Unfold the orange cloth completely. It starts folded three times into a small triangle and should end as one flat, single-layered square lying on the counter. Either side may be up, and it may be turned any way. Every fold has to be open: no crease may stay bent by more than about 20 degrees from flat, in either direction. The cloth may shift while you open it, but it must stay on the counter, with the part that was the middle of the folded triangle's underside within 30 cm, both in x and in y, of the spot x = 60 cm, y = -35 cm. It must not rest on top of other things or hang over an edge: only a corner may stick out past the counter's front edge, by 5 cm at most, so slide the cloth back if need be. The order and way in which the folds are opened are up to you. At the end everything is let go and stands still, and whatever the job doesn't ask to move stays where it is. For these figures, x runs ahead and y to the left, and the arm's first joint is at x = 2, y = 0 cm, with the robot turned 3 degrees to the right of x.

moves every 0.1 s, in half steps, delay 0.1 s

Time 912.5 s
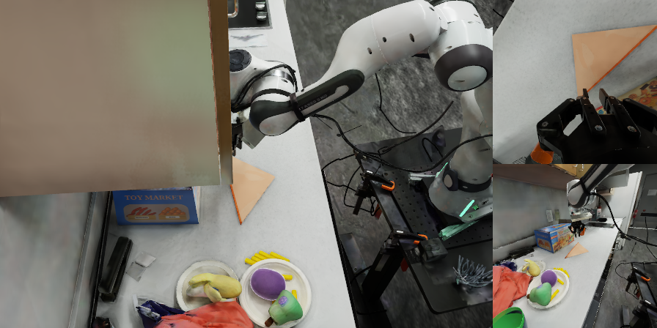C551 R494745459500600509443508418027e606638440

R470562545482492483500
R472560534482492483500
R473558529482490483500
R475556528483492485500
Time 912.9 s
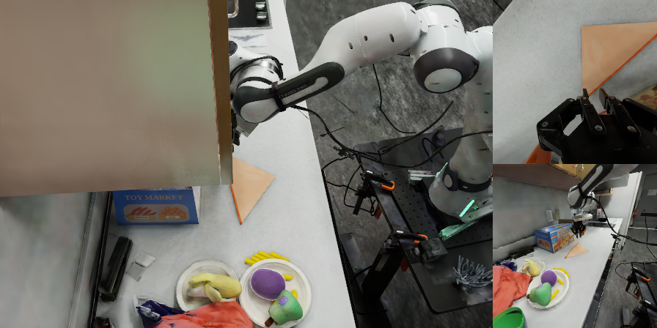C551 R492749465507600501447504415027e600644445

R476554525484494486500
R479548518488496489500
R481548515487494487500
R483548511484492486500
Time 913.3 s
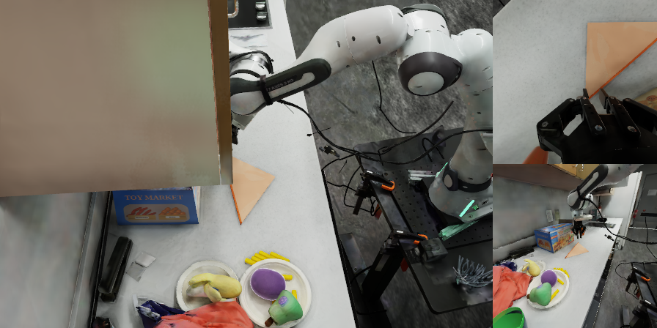C551 R491752468513599495451502413027e595650449

R483550511480492484500
R481552515479492482500
R480550513484494486500
R479548508489496490500
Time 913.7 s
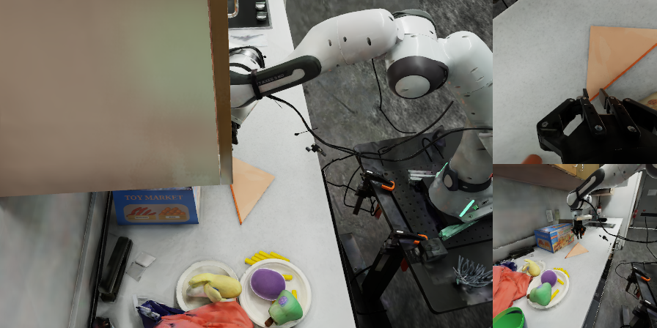C551 R491753470519597488454498411027e592655452

R482544502494498494500
R486538497495498496500
R489536498495498496500
R492534498495500496500
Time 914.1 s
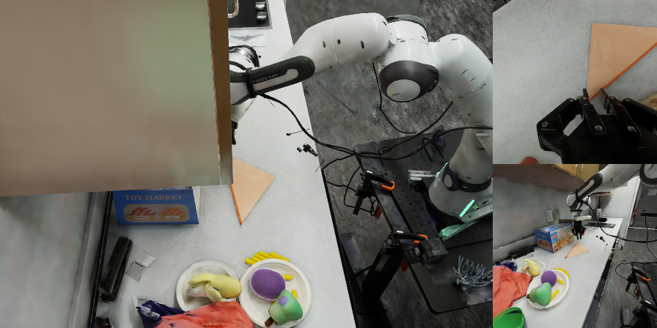C551 R490754470520597486455497411027e589659453

R492534503
R493528507
R495518508
R496506505
